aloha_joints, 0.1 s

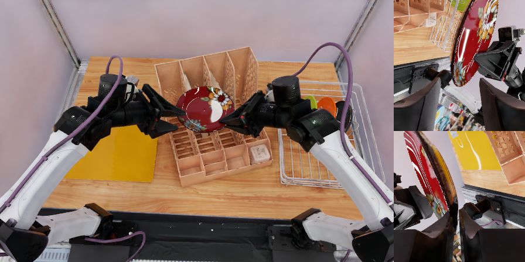R joints 29 66 69 -38 -24 76, 238 -62 310, 46 71 -53, -32 -42 -85, 7. L joints -29 63 72 -42 22 -76, 227 70 331, 48 -71 -52, 30 -42 86, 45. Camera -189 -7 953, 52 3 -85, 3 -100 -2
[-0.509, 1.105, 1.249, -0.726, 0.384, -1.327, 0.54, 0.509, 1.149, 1.204, -0.661, -0.417, 1.333, 0.08]

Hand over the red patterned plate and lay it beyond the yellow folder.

[-0.560, 1.159, 1.191, -0.621, 0.330, -1.368, 0.52, 0.509, 1.149, 1.204, -0.662, -0.417, 1.333, 0.00]
